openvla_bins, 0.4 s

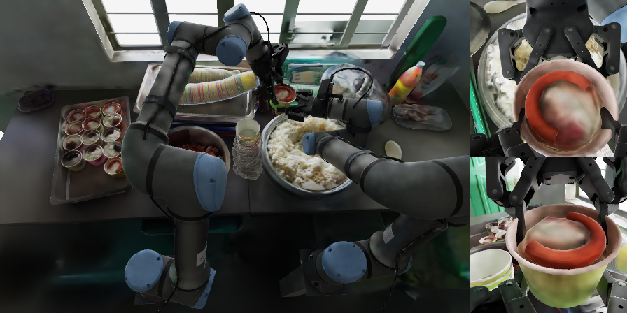R 169 -195 963, -90 -19 40, 39 -77 50, 65. L 158 -215 942, 52 62 59, -40 78 -48, 69. Camera 1081, 1 -52 -86

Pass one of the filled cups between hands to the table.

128 127 126 128 128 128 190 128 128 128 128 128 128 200
